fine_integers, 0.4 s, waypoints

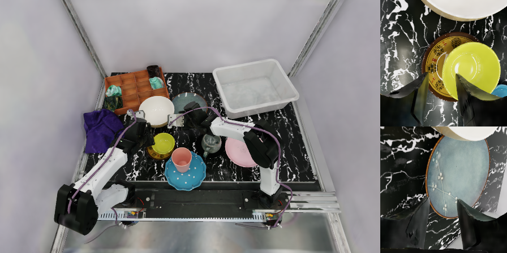R 385 38 89, 56 47 -68, 77 0 64, 39. L 258 229 103, 68 -6 -73, 11 -98 19, 35. Camera -186 23 975, 51 1 -86, 1 -100 -1
38482,3771,8856,17612,21226,11856,3918,25776,22873,10299,27905,2615,10907,3541

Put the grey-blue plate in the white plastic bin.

37329,5248,7624,17718,20835,12229,3890,25775,22874,10320,27906,2615,10905,3497
